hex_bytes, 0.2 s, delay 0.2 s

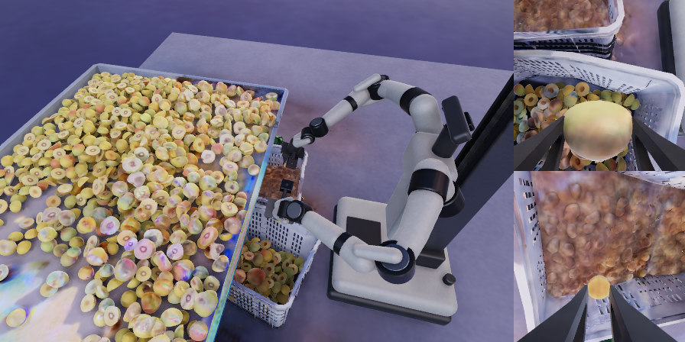R 139 1032 995, -26 97 3, -95 -26 15, 18. L 97 961 673, 13 85 51, 96 2 -29, 57. Camera 1399, 0 74 68, 100 -1 0

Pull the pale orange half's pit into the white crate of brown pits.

7F88098FC8087C281FD806FE7E68CD8886748A3644
